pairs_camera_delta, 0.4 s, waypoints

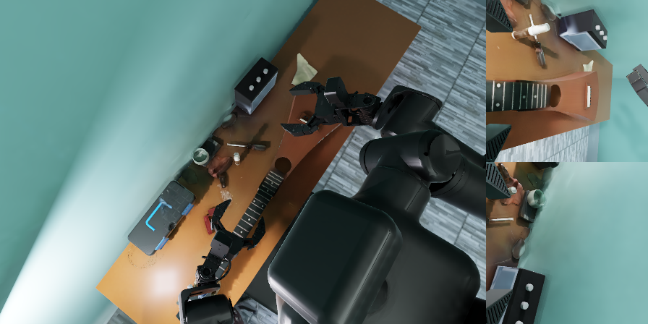R 119 -161 832, -79 -8 60, 27 -94 23, 108. L 16 140 868, 42 -67 62, 88 46 -10, 108. Camera 1041, 0 -21 -98

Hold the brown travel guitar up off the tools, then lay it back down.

L: position x=+22 y=+18 z=+17 rotation rx=-1.9 ry=-0.5 rz=+5.2
